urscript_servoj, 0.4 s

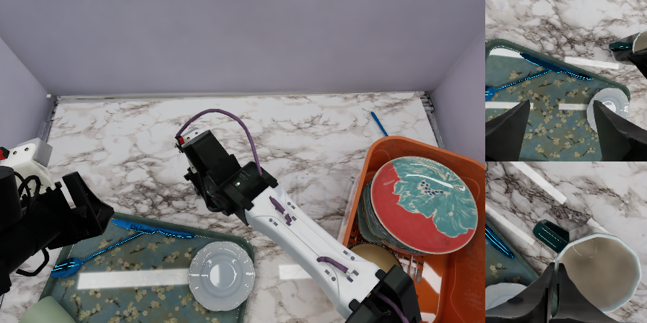R joints 41 131 121 -44 2 2, 421 63 110, 44 36 -82, 63 -78 0, 4. L joints -5 73 77 -48 3 -21, 329 260 252, 70 -9 -71, 15 -95 27, 70. Camera 159 -2 772, 45 -1 -89, -1 -100 0
servoj([0.7209, 2.2938, 2.1060, -0.7647, 0.0276, 0.0313]) # right
rq_move(242) # right
servoj([-0.0953, 1.2700, 1.3381, -0.8428, 0.0438, -0.3649]) # left
rq_move(51) # left

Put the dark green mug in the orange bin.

servoj([0.7226, 2.2539, 2.1727, -0.8938, 0.0307, 0.0305]) # right
rq_move(255) # right
rq_move(50) # left
